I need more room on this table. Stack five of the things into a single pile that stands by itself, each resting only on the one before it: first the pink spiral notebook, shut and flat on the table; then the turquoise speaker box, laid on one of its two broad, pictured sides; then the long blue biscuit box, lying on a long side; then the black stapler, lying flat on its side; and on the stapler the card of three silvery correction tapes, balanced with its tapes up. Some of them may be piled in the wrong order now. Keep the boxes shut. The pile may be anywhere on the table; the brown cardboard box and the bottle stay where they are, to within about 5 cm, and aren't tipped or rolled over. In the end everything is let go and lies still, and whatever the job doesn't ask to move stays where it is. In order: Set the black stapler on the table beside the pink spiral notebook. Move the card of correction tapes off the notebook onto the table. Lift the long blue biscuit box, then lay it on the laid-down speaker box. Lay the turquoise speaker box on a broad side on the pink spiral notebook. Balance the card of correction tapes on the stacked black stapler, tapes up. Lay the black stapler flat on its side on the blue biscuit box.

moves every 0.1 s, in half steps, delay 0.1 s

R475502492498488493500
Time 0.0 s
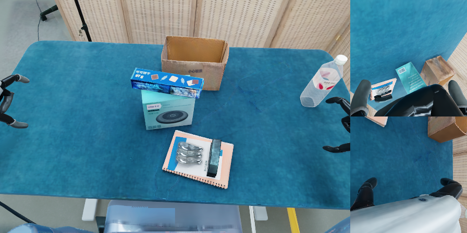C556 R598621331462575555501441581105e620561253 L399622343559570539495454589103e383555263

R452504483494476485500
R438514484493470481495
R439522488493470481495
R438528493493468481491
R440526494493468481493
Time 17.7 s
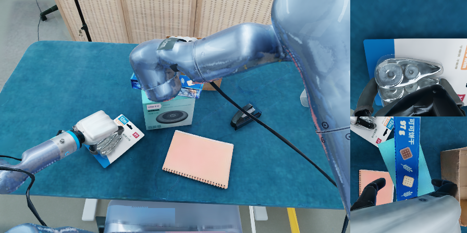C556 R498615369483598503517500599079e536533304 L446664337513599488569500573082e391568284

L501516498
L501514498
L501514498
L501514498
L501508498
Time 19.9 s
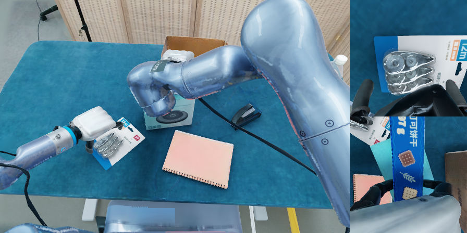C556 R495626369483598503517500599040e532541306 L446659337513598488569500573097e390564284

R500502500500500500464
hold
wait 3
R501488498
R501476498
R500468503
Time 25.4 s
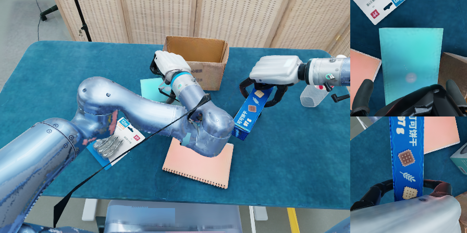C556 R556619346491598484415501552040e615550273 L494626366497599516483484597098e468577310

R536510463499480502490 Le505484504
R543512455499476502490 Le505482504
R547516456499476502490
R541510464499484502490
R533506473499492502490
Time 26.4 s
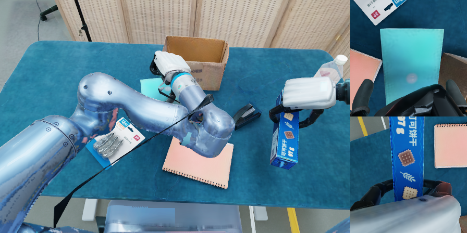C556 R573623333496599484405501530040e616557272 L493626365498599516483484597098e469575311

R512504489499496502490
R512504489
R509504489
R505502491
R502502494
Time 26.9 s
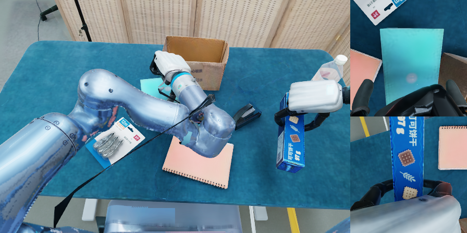C556 R576624331496599484404500528040e616558272 L493626365497599516483484597098e469574311

hold
hold
hold
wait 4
L500520503
L499538504
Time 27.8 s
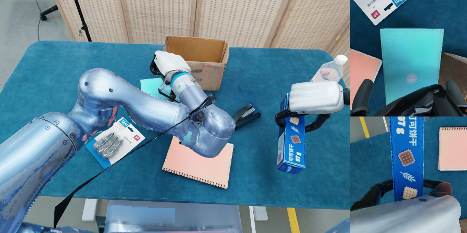C556 R576624330495598483404500528040e616558271 L494626366497599516483484597098e470574311

L497542503
L497532503
L497520513497498500500
L496512520e502490501
L496514515484500497500e495480509
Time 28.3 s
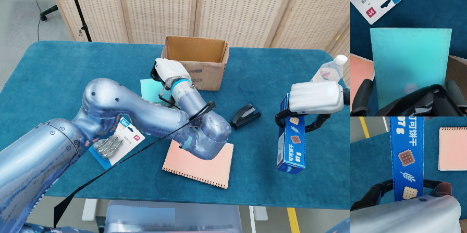C556 R576624330495598483404500528040e616558271 L493634368497599515483485597098e470577310

L498520506474500497500
L499516502480498496500
L501512496488500495500
L500506497494500498460
L497502500497500500460
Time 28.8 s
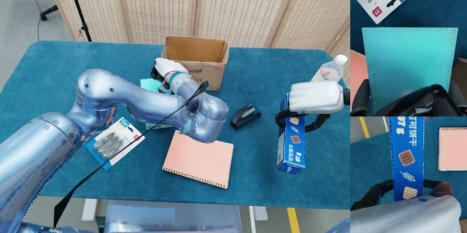C556 R576624330495598483404500528040e616558271 L493637368500600501483499599097e469574311

L497500500500498500460
L497500500500498500460
L497500500500500500460
L498488499
L498476499
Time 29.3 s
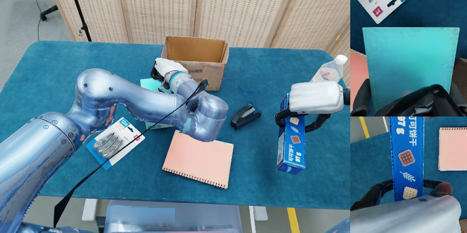C556 R576624330495598483404500528040e616558271 L493637368500600500483500599095e468573312

L497456500
L499440504
L500458506
L500482506
L502494501
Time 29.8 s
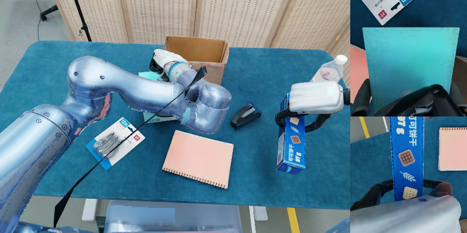C556 R576624330495598483404500528040e616558271 L493629368500600499483501599095e467569313

L500494503
L500494503
L500494503
L499494504
L500496503
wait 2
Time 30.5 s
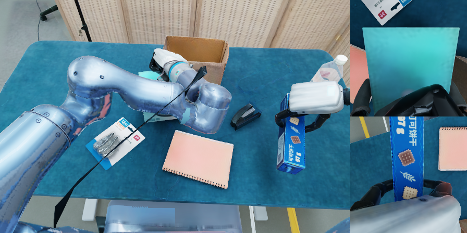C556 R576624330495598483404500528040e616558271 L493629368500600500483500599095e466568313

hold
L500500500500510500490
L501500498500522500490
L496500499499530502490
L494500498499532502490
L494500495500534500490
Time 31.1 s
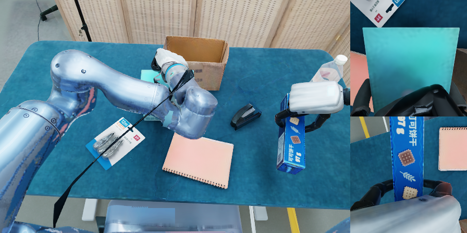C556 R576624330495598483404500528040e616558271 L494629367500600499500501600095e459567315

L496500492500536500490
L496502489500538500490
L495502488499538502490
L494502485499538502490
L494500485500538500490
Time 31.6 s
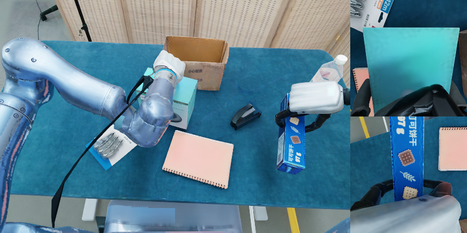C556 R576624330495598483404500528040e616558271 L493629364499600499533501595095e441563317

L495500481500540500490
L494500479499538502490
L495500481499538502490
L497502479500540500490
L496502476500540500490
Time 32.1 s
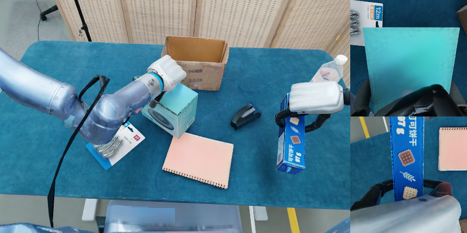C556 R576624330495598483404500528040e616558271 L493628359498600499563502578095e423557313

L495502475499540502490
L496500476499540502490
L496502476499538502490
L495500478500538500490
L498500477500540500490
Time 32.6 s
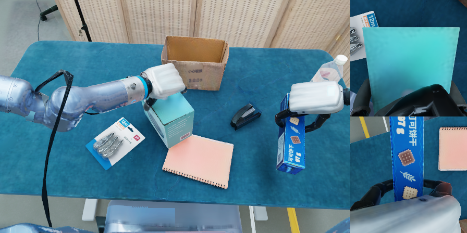C556 R576624330495598483404500528040e616558271 L492629353497600500586503551095e408554305

L497502479499540502490
L497502479497538500490
L498504480497538500490
L501504480497538497490
L503504481497540497490
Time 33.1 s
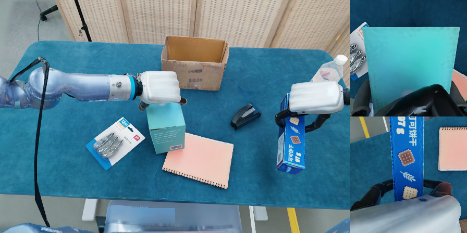C556 R576624330495598483404500528040e616558271 L491629349495600502598504518095e399562297

L504504480494540498490
L505504481494538498490e521544512
L510500482495538496490e530538520
L510500485497540497490
L510500488495538496490
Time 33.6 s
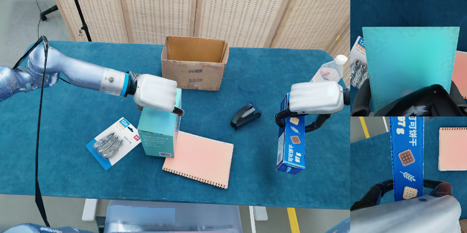C556 R576624330495598483404500528040e616558271 L490632347494600503598506484095e403572299

L513494487494536495490
L513492487494534495490
L513490490495530496490
L515490489495526496490
L515494489497516495490
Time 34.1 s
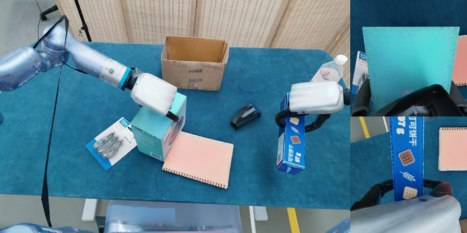C556 R576624330495598483404500528040e616558271 L489633346494600503590507456095e415573307

L516502487497506497490
L513502490
L512502495
L511504493
L507502495
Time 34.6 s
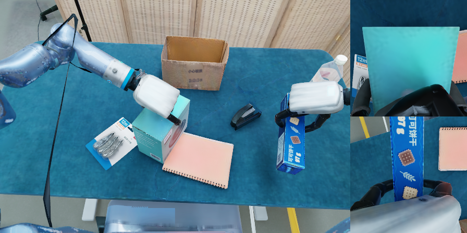C556 R576624330495598483404500528040e616558271 L491634345494600503587507452095e419573310

L505502497
L504500498
L503500497
L503500497
L503500497
L503500497
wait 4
R507500501 L512498492503500505490
R516500500500502500490 L526494485508500512490
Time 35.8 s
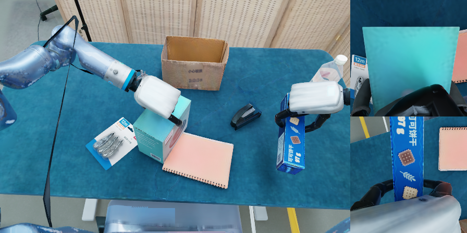C556 R576624330495598483404500528040e616558271 L492634345494600503588506452095e419573310

R519500503500504500490 L534494481513500522490
R518500500500504500490 L539492481517500530490
R518500500500506500490 L544496479520502532490
R518500500 L545498480521502534490
R519500503500506500490 L544502482523502535490
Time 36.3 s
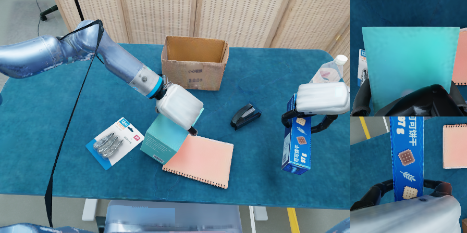C556 R580624330495598483405500531040e616559271 L502633339472595513584530455095e421562312

R519498503 L544504482524504536490
R512498502 L544508482524506536490
R504498501 L544512482524506536490
L541516482524506536490
L541520482524506536490
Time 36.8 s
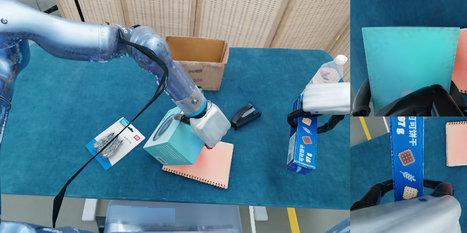C556 R584624330494598483406500534040e616559271 L514635332445579527570562463095e445545315

L540522484522504536490
L538524485522506536490
L536528485522504536490
L534530484522504536490
L530530486520504532490
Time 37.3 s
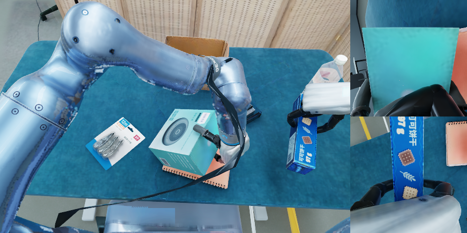C556 R583624330494598483406500533040e616559271 L523642327424552540546585475095e478544306

L524528486517502530490
L518522491514500524490
L512518492510500519490
L505508494505500509514
L500500497502502504511
